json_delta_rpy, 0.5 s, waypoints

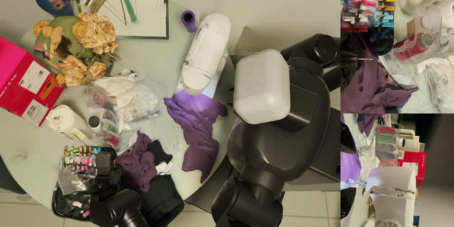R 133 -174 180, 95 32 -5, 32 -94 12, 52. L 443 292 133, 23 -40 -89, -90 -44 -3, 9. Camera 192 287 1258, 12 -26 -96, -90 -43 0

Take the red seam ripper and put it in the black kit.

{"right": {"position": {"x": 1.3, "y": -32.1, "z": 10.0}, "rotation": {"roll": -9.3, "pitch": -3.5, "yaw": -2.4}, "grip": 0.62}, "left": {"position": {"x": 16.5, "y": 28.1, "z": -9.7}, "rotation": {"roll": 4.2, "pitch": -0.3, "yaw": -3.0}, "grip": 0.00}}
